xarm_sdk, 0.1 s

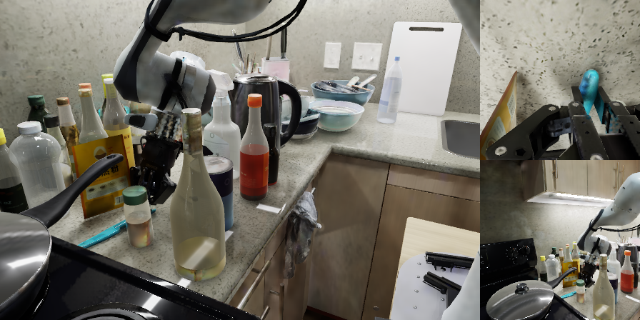R 640 4 15, 10 45 -89, -98 22 0, 20. Camera 159 469 422, 43 -81 -41, -88 -47 0
arm.set_servo_cartesian([640.0, 4.3, 15.2, 179.7, 27.3, -102.6])
arm.set_gripper_position(189)

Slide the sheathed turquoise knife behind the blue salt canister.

arm.set_servo_cartesian([631.1, -22.8, 26.2, 180.1, 27.6, -98.5])
arm.set_gripper_position(3)
